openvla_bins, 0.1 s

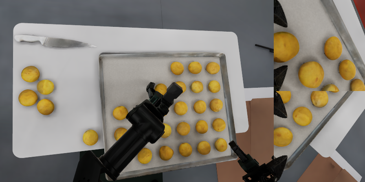R 476 268 838, 14 -25 96, 70 71 8, 83. L 124 -11 897, 19 -42 89, 79 60 11, 83. Camera 857, 23 -11 -97

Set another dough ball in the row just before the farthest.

128 128 128 128 128 128 221 128 127 127 128 128 128 223
